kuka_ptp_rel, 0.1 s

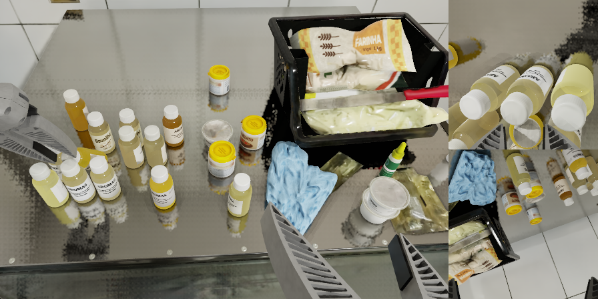R joints -128 -59 115 -166 -9 21 70, 363 -264 296, 92 1 -39, 11 95 30, 119. L joints -49 36 122 -68 4 -57 -42, 627 103 110, 25 -33 -91, 1 94 -34, 35. Camera 246 -148 547, 65 -7 -75, -7 -100 4

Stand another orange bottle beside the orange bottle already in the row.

L: PTP_REL {A1 0.31, A2 -0.01, A3 0.00, A4 -0.45, A5 0.40, A6 0.59, A7 0.33}
L: GRIP(35.9)
